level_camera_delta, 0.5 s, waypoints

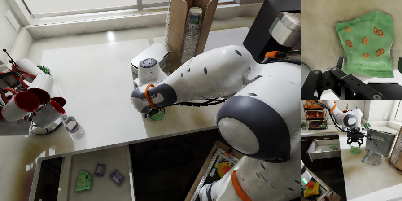R -11 759 485, 1 100 0, -14 1 -99, 88. Camera 789, -1 81 59, 100 1 0

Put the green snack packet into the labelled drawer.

R495520504499500501501
